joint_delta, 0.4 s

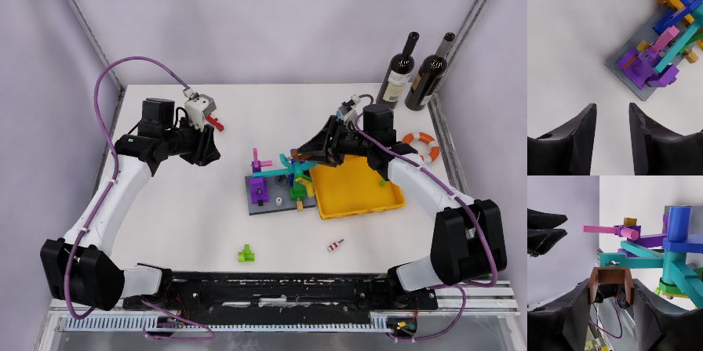R joints 14 84 56 -4 -46 53, 319 -73 221, 38 85 -37, 5 -42 -91, 37. L joints -12 75 68 -38 27 10, 316 165 232, 52 -58 -63, -61 -77 20, 27. Camera -170 12 970, 49 3 -87, 1 -100 -3

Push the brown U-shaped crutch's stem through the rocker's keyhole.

R504502492521506507463 L500500500500500500501
